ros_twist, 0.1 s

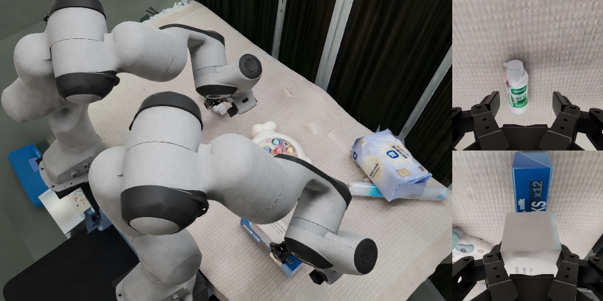R 283 -380 116, -4 57 -82, -100 -6 1, 55. L 442 118 95, 2 47 -88, -100 3 0, 64. Camera -90 -624 1197, 33 43 -84, 80 -61 0

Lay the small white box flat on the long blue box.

right_twist: {linear: {x: -0.001, y: 0.002, z: -0.005}, angular: {x: 0.00, y: 0.00, z: 0.00}}
right_gripper: {position: 0.015}
left_twist: {linear: {x: 0.024, y: 0.027, z: -0.019}, angular: {x: 0.14, y: 0.01, z: 0.02}}
left_gripper: {position: 0.064}
